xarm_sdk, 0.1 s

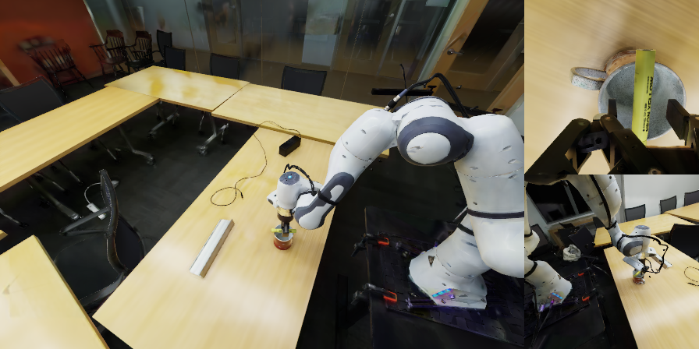R 552 -89 109, 0 0 -100, -25 97 0, 53. Camera 494 433 978, 21 -68 -70, -96 -28 -1
arm.set_servo_cartesian([551.6, -88.6, 109.1, -179.9, -0.2, -165.7])
arm.set_gripper_position(513)

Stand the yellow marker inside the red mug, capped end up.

arm.set_servo_cartesian([550.6, -88.9, 121.0, -179.9, -0.8, -165.8])
arm.set_gripper_position(507)
